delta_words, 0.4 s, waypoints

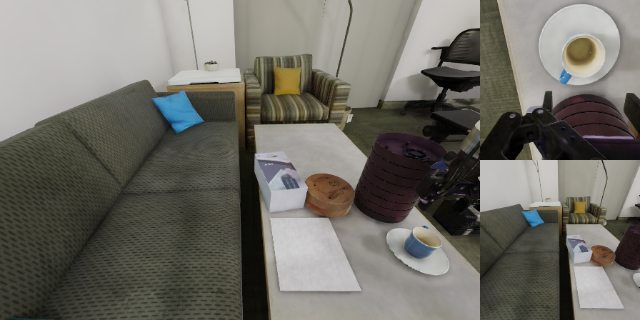R 491 388 335, 1 100 5, -99 0 14, 74. Camera 547, -2 55 83, 100 3 0

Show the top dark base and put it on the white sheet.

R right 45 up 134 away 71 tipnear 2 ccw 5 tipleft 3 open 1
